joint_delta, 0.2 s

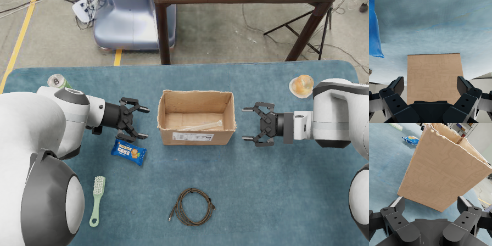R joints -8 37 -6 -116 80 106 130, 575 -179 76, 19 90 -39, 86 4 51, 85. L joints -1 36 10 -112 -70 110 -77, 576 152 74, 2 -84 -55, 100 0 4, 85. Camera 230 30 864, 40 -1 -91, 0 -100 1

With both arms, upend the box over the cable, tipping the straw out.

R492520505518511484512500 L502515497524506481468501
